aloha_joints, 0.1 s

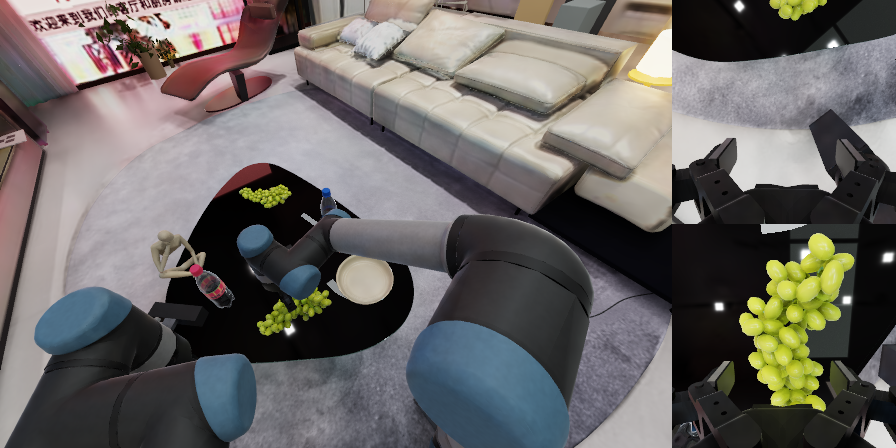R joints -162 -76 107 -122 -90 109, 471 44 128, 0 0 -100, -100 1 0, 85. L joints -203 -116 116 -88 -89 18, 325 259 298, -3 2 -100, -65 -76 0, 85. Camera 68 51 855, 57 -30 -76, -55 -83 -9
[-3.548, -2.028, 2.032, -1.537, -1.561, 0.308, 1.00, -2.827, -1.326, 1.874, -2.122, -1.572, 1.898, 1.00]

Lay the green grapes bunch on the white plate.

[-3.548, -2.028, 2.032, -1.537, -1.561, 0.308, 1.00, -2.828, -1.307, 1.888, -2.152, -1.572, 1.898, 1.00]
